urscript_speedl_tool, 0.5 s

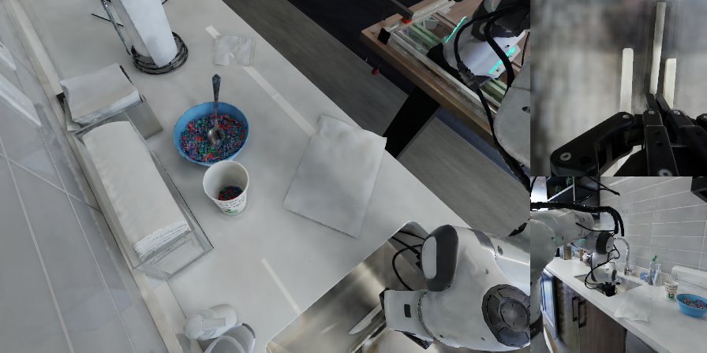R 294 717 -17, -4 100 -3, 59 0 -81, 4. Camera 739, 0 90 45, 100 0 0

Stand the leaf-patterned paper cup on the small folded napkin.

speedl(in_tool([-0.012, -0.004, -0.217, 0.03, -0.10, 0.06]), a=5)
rq_move(69)
